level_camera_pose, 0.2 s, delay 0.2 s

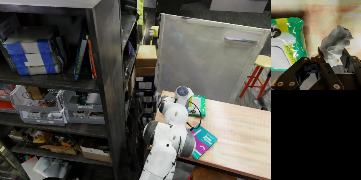R 351 980 955, 19 84 51, -94 1 33, 37. Camera 1052, 0 66 75, 100 0 0
R588745489519584551406501533037

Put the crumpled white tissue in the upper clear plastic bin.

R588746489519584551406501533000
